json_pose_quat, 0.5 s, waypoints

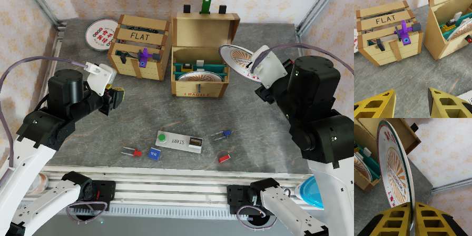R 311 -246 363, 86 8 -51, 42 -66 62, 4. L 300 178 249, 70 -36 -62, -45 -89 0, 37. Camera 10 -29 844, 32 2 -95, 3 -100 -1
{"right": {"position": [0.311, -0.246, 0.363], "rotation": [0.172, 0.784, 0.372, 0.467], "gripper": 0.004}, "left": {"position": [0.300, 0.178, 0.249], "rotation": [0.102, 0.874, -0.210, 0.425], "gripper": 0.037}}

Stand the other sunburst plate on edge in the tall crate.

{"right": {"position": [0.400, -0.127, 0.366], "rotation": [0.238, 0.598, 0.603, 0.471], "gripper": 0.000}, "left": {"position": [0.301, 0.178, 0.249], "gripper": 0.036}}
